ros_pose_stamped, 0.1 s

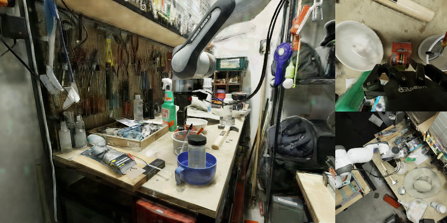R 586 -144 40, 0 0 -100, -28 96 0, 71. Camera 312 492 260, 47 -86 -19, -88 -48 -2
pose: {position: {x: 0.5860, y: -0.1437, z: 0.0400}, orientation: {x: 0.143, y: -0.990, z: -0.001, w: 0.002}}
gripper: {position: 0.0713}

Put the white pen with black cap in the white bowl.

pose: {position: {x: 0.5851, y: -0.1443, z: 0.0531}, orientation: {x: 0.144, y: -0.990, z: -0.002, w: 0.002}}
gripper: {position: 0.0708}
